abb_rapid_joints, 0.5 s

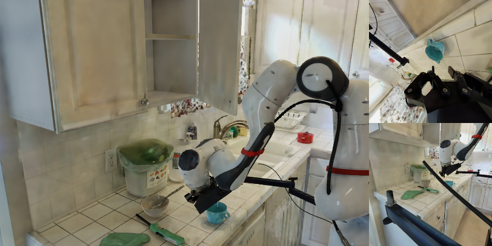R joints -29 10 39 -136 -72 128 89, 527 -46 148, 26 -65 -72, 48 73 -48, 49. Camera -83 863 736, 60 -76 -25, -79 -62 0
MoveAbsJ [-29.4,10.2,39.3,-136.2,-71.7,127.7,88.9], vmax, fine, tool0;
g_MoveTo 48.8;

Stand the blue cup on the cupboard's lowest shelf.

MoveAbsJ [-29.5,14.4,34.3,-140.5,-100.8,133.0,123.5], vmax, fine, tool0;
g_MoveTo 45.8;
